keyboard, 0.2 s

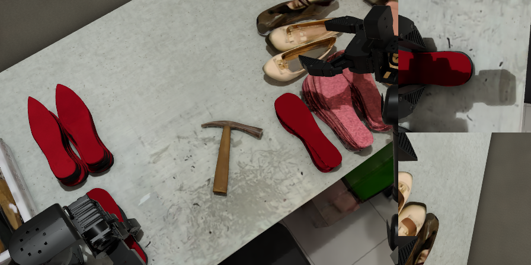R 260 779 466, -64 57 51, 61 -2 79, 108. L -192 943 9, 4 100 -4, -78 1 -63, 59. Camera 958, 0 96 29, 100 0 0

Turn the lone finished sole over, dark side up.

L> x41
